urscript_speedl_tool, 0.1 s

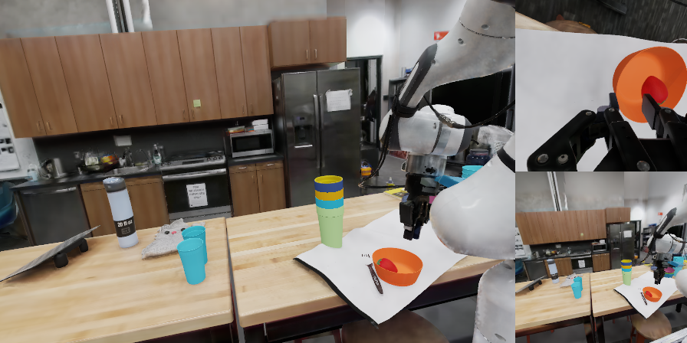R 384 379 651, -23 96 -15, -81 -28 -52, 34. Camera 479, -2 24 97, 99 10 0

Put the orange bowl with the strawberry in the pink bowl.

speedl(in_tool([-0.003, -0.026, 0.087, 0.00, 0.00, 0.00]), a=5)
rq_move(158)
